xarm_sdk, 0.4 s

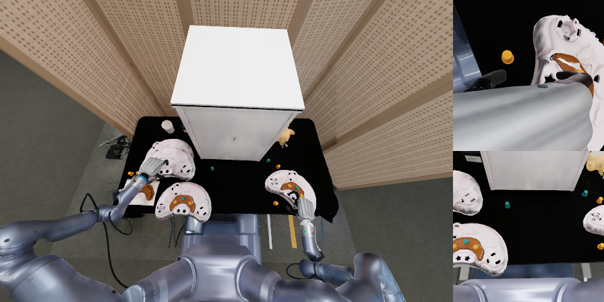R 246 -402 78, 30 42 -85, 91 -38 13, 72, tips 4 91 124, -6 150 141, -14 88 86, -30 82 72, -47 87 67. L 405 322 131, -8 -20 -98, 99 -11 -6, 61, tips -14 98 126, -7 146 141, 8 84 88, 24 83 75, 41 91 65. Camera 222 -24 901, 37 -1 -93, 0 -100 2
right.set_servo_cartesian([246.4, -401.6, 77.7, 171.1, -30.3, 71.7])
right.set_gripper_position(628)
right.move_thumb(3.6, 91.4, 124.4)
right.move_index(-5.6, 149.9, 140.7)
right.move_middle(-13.7, 88.2, 85.7)
right.move_ring(-29.5, 82.0, 72.5)
right.move_little(-47.0, 87.3, 66.5)
left.set_servo_cartesian([405.1, 322.0, 131.0, -176.5, 11.8, 84.2])
left.set_gripper_position(549)
left.move_thumb(-13.6, 97.7, 126.3)
left.move_index(-6.6, 145.5, 141.2)
left.move_middle(8.3, 84.1, 88.4)
left.move_ring(23.8, 83.5, 74.8)
left.move_little(40.9, 91.0, 65.1)

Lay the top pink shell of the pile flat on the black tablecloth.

right.set_servo_cartesian([240.7, -379.6, 72.1, 174.0, -27.4, 70.8])
right.set_gripper_position(643)
right.move_index(-5.5, 150.4, 140.7)
left.set_servo_cartesian([373.2, 284.0, 129.5, -175.7, 12.7, 80.4])
left.set_gripper_position(143)
left.move_thumb(-13.6, 97.6, 126.4)
